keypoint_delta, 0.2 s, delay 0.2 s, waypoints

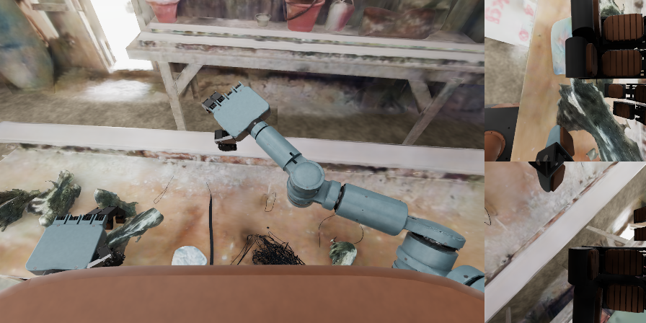R -35 432 471, 12 95 29, 24 26 -94, 114, tips -77 -53 121, -111 -181 110, -86 -194 106, -14 -82 62, 6 -92 53. L -311 558 206, 0 100 0, -41 0 91, 68, tips -75 70 111, -91 158 115, -60 153 113, -12 81 58, 8 92 52. Base. Head 0 50. Camera 679, 0 77 64, 100 0 0

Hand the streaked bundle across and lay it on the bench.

R500500500498498504500501496t500500500i501501501m501501501r500500500l500500500 L537482537528490500484502592t500500500i500500500m500501500r500500500l500500499 B500500501 E500499
